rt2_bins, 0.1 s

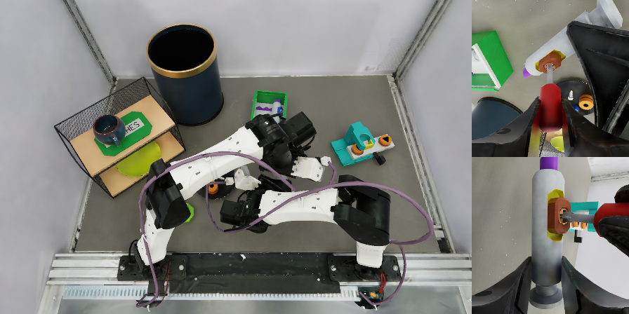R 218 -80 117, 87 -29 -39, 23 -46 86, 32. L 250 -47 187, 18 -25 -95, -91 32 -26, 22. Camera -157 31 965, 48 3 -87, 1 -100 -3

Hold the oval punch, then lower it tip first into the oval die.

0 128 128 128 128 129 128 255 128 129 127 128 129 130 255
